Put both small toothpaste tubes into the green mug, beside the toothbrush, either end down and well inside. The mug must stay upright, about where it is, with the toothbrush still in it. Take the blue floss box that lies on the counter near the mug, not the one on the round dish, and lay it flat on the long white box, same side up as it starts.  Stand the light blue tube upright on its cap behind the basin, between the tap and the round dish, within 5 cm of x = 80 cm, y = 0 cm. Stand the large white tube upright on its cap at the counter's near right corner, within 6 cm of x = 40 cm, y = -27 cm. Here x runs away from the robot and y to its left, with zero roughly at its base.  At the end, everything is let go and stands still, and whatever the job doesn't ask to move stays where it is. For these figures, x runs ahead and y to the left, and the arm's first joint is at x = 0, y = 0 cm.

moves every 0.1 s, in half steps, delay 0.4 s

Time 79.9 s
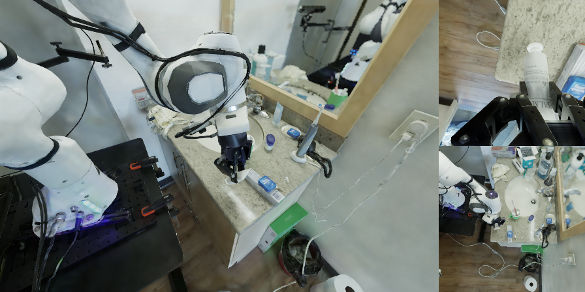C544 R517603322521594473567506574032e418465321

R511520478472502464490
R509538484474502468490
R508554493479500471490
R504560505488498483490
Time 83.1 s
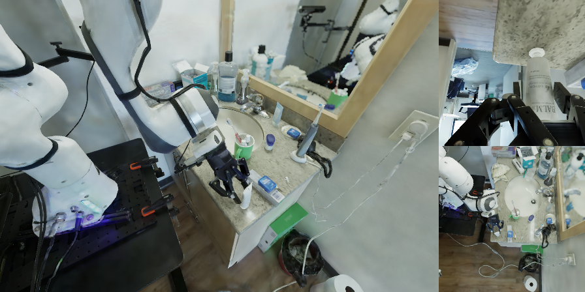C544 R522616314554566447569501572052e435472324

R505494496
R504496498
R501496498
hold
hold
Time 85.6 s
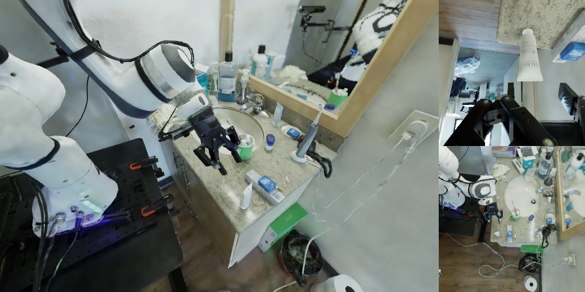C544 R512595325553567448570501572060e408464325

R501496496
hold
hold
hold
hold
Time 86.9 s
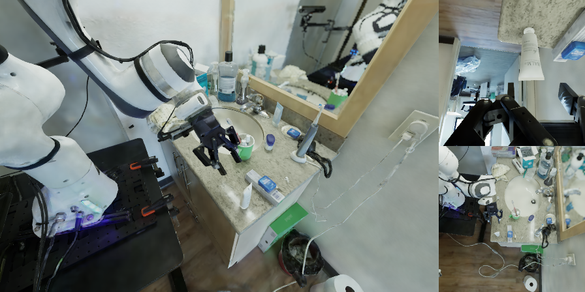C544 R512594324553566447570501572060e407464324

hold
hold
hold
hold
hold
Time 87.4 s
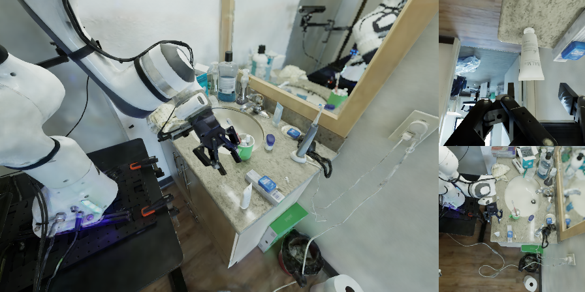C544 R512594324553566447570501572060e407464324

done
